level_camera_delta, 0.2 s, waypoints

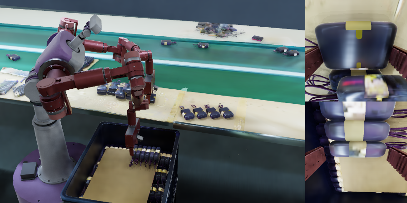R -108 1297 1424, 2 100 0, -19 0 -98, 92. L -19 1153 1729, 0 100 -1, -15 0 -99, 87. Camera 1173, 0 56 83, 100 0 0

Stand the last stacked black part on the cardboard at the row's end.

R504443501500501500500 L505483499500501500459
